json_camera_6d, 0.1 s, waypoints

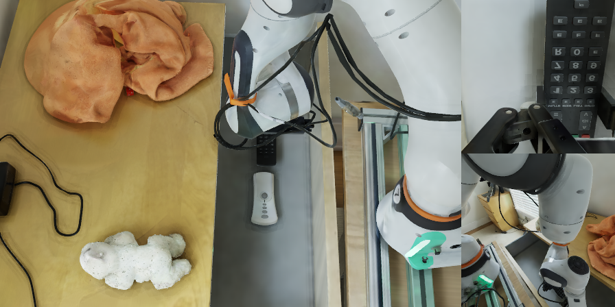R 89 -57 1434, 5 48 87, -100 0 6, 49. Camera 1033, 0 -48 -88
{"arm": {"position": [0.089, -0.057, 1.434], "rotation": [-0.030, 0.876, -0.482, -0.998, -0.003, 0.057], "gripper": 0.049}}

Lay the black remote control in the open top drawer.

{"arm": {"position": [0.086, -0.056, 1.449], "rotation": [-0.017, 0.879, -0.477, -0.999, 0.001, 0.038], "gripper": 0.009}}
